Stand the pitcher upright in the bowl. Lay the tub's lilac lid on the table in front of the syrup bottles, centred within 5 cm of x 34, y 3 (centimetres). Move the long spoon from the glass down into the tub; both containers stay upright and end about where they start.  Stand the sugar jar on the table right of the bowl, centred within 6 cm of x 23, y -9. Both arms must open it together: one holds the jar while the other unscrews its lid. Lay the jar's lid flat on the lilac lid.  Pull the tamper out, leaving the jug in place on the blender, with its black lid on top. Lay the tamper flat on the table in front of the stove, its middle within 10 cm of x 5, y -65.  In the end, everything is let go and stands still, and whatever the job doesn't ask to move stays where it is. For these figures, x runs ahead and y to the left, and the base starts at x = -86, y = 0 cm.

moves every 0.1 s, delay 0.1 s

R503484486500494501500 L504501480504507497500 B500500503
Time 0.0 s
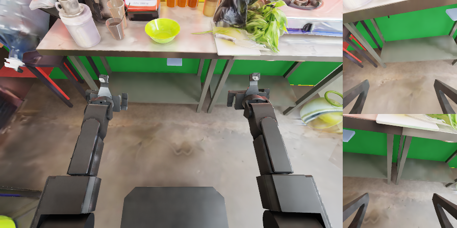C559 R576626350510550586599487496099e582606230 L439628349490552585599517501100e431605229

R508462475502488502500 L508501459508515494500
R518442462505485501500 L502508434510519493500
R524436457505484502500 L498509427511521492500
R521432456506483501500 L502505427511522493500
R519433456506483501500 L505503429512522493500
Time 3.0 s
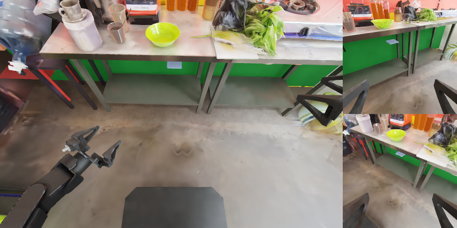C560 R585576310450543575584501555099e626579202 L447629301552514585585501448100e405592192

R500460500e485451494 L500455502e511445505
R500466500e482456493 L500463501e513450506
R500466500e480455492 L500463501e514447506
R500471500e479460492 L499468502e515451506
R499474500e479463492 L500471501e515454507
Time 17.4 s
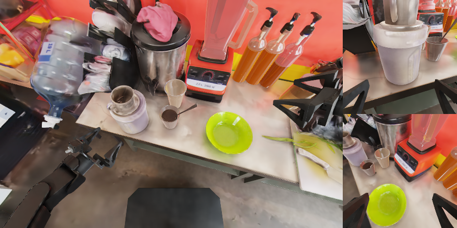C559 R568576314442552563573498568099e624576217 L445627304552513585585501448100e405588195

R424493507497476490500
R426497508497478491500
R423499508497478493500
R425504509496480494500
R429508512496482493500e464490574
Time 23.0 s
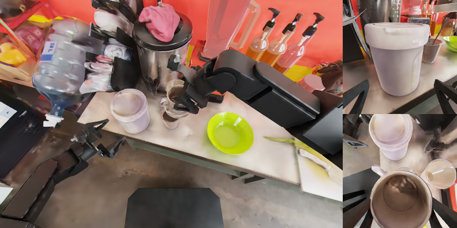C559 R505594320448584518535502594073e602571283 L448630312568505573573501432100e400589212

R568491486503516501490 L496512507497502501500
R570495489503517500490e553472447 L496507495
R567499489503517501490 L496505497
R560519487502515500490 L497502498
R552533490502513500490 L497502498
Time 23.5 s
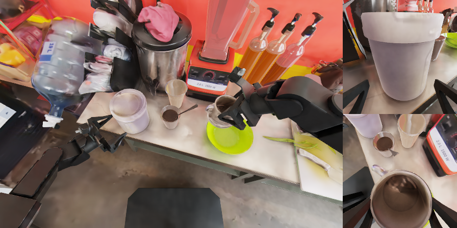C559 R544599312456582536564501577073e629563254 L449634318574506567567501426100e399590223

R532552494499508499490 L498502498
R517562502500504499490 L498502499
R506563505 L499501499
R500562500497501500490
R500544501
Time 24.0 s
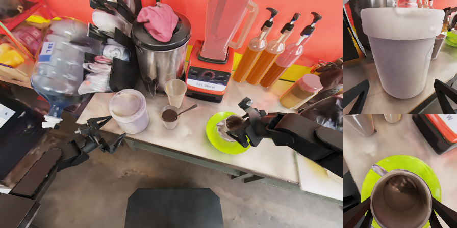C559 R555625310459581542571499571073e632564242 L448635318574507567567500426100e399589224

R502528505e490515499
R502515506e493510498
R499509506
R501505504
R500502502
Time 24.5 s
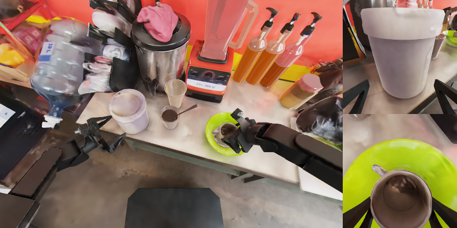C559 R555637310460582541571500571073e629570242 L448635318574507567567500426100e399589224

R498500502
R498499503
R498499503
R498499503
R499499503
R499499503
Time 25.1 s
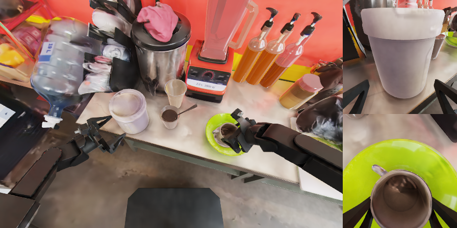C559 R555637310460582541571500570073e628570242 L448635318574507567567501426100e399589224

R500499502
R500499502
R501498502
R501499502
R501499502
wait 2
R501500500500501500519 L509498506
R501500500500501500519 L517498511
R500499500500500500518 L521496513
R498496500 L522493516
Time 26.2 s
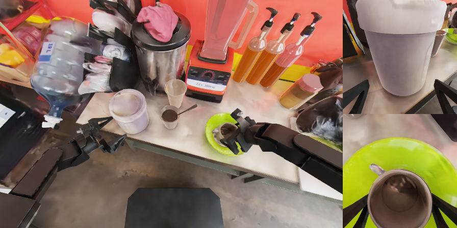C559 R555638310460582541572500570090e628570241 L449636318574510566566500425100e399589224

R505482492 L519493515
R512468485 L515495512
R509446482506495498500 L513497511
R503432485513492495500 L514497511
R481424492521487495500 L512496509
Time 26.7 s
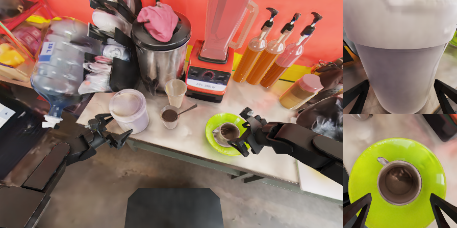C559 R559626306462582543570495571091e633563239 L454635322574509566566500425100e402592227

R469426495523484494500 L509496506
R458438498524483494496 L506497504
R453446503526483493500 L506496504
R442463502524483495491e475537518 L506496504
R436475500524483495493e467544520 L505496504
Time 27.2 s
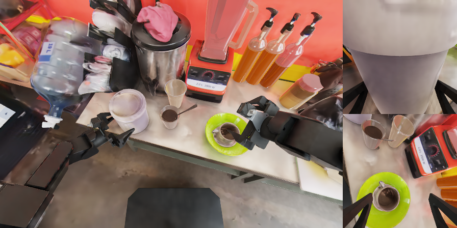C559 R546598307461565565546452575086e633562241 L456635323574508566566500425100e403592228

R434487500523484495488 L503497503501500500486
R433492502523484494491 L502498502500500500486
R433498502522484493487 L502498501500500500487
R434503504522485492492 L501498501
R436505505522485492487 L500498500
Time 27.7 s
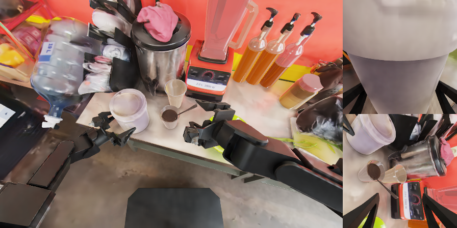C559 R512593308448538576517417553065e613582253 L456635324574508566566500425099e404593229

R435506504522485491491
R438513506521487491488e455515527
R439520506520487491493e455512524
R455538507514491492493
R468547509509494494500
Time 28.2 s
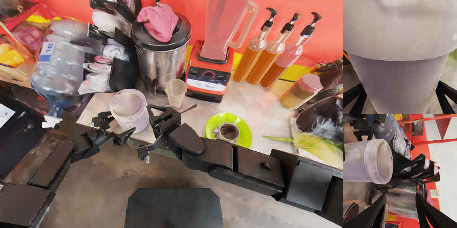C559 R483596310434517573496402519046e592592264 L456635324574508566566500425099e404593229

R485551509504498494500
R493548507501499496500
R498527503
R500514500
R499503496
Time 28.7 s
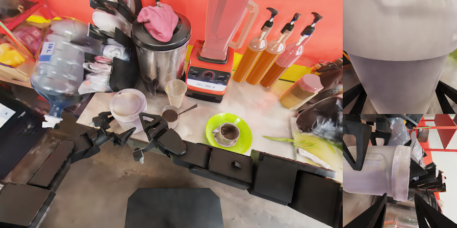C559 R474614315431513571491401509043e583594267 L457635324574508566566500425099e404593229

R498500495
R498499495
R499499496
R499500497
R499500498
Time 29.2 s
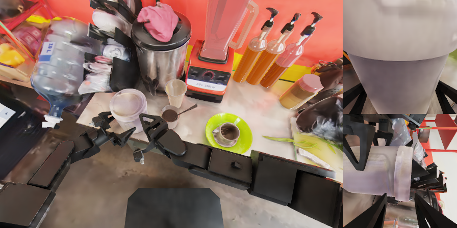C559 R474615314430514571490401509043e583594267 L457635324574508566566500425099e404593229

hold
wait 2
R493497507
R486495515
R485493518
R491495520
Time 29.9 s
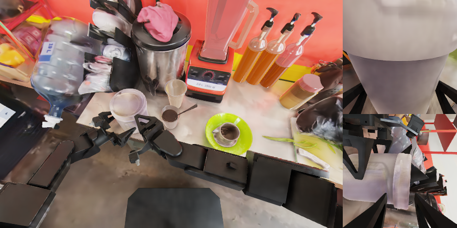C559 R471614313429513569491401510043e580595267 L457635324574508566566500425099e404593229

R499497517
R502497513
R504496510
R503496510
R503496510500502500460
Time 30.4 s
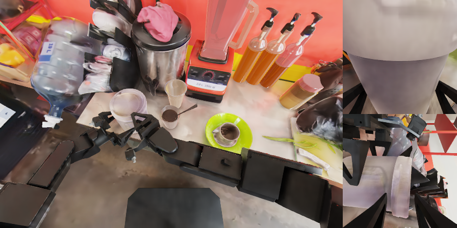C559 R467615315429514569490401510043e577595268 L457635324574508566566500425099e404593229

R503496509500502500460
R502495506500501501473
R502498505500501500484
R502498505500501500484
R502498505500501500484
R502498505
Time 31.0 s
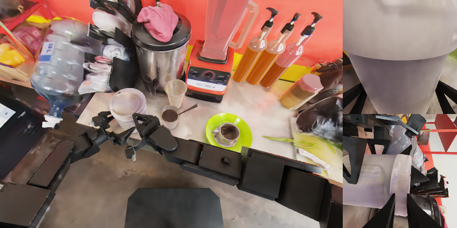C559 R468614317429514569491401510017e577595269 L456635325574508567567501426099e404593229

R502498504
R502498504
R502498504
R502498504
R502498504
R502498504
R502498504
R502498504
R502498504
R502498504
R502498504
R502498504
R502495505499501497490
R501492505497501495490
R501490505496501495490
R502489505496501496490
R501489505496501496490 L502499500
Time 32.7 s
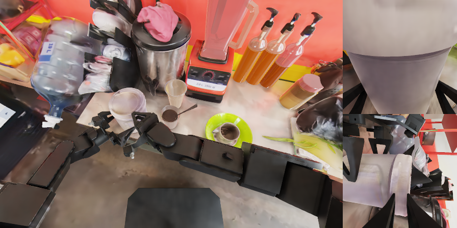C559 R467612317430523568485403517017e577593272 L456635325574508567567500426099e404593229

R501488505497501495490
R502483504499500497490
R503477503
R504466500
R505459498
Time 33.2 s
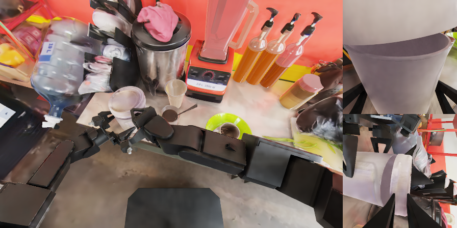C559 R468608318433532567477405522017e577591275 L456635325574508567567500426099e404593229

R502470495
R499488491
R500501492
R500502492
R500502492
R500502492
R500502493
